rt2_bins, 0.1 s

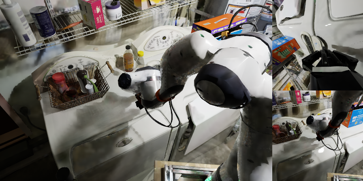R 461 340 66, 58 -32 -75, -27 79 -55, 0. Camera -273 352 850, 68 6 -73, 8 -100 -1

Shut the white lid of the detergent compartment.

0 129 128 122 128 128 128 255
